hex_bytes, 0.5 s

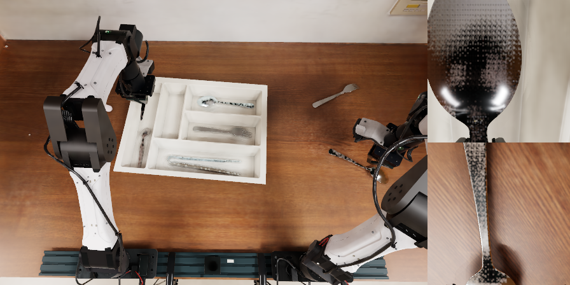R 454 722 269, 2 100 4, 57 -4 82, 46. L -214 726 447, 4 100 -1, 99 -4 -10, 11. Camera 801, 0 92 39, 100 0 0

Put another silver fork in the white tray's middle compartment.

7FF77699387A8087F58147B97E398180C7C07FCFFF
